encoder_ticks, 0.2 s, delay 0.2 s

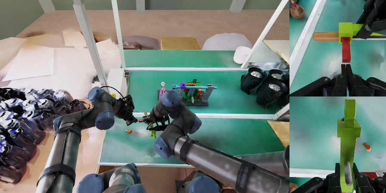R joints -40 -70 -136 -46 92 -144, 341 -14 178, 17 27 -95, -27 94 22, 19. L joints -70 -68 -134 -74 59 93, 352 74 182, 8 -52 -85, -96 -27 7, 2. Camera -85 -1 914, 65 2 -76, 3 -100 -1
1597,1250,503,1525,3100,406,19,1248,1273,524,1201,2714,3111,2

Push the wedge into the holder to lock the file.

1597,1250,503,1525,3100,406,0,1243,1268,517,1213,2714,3105,2
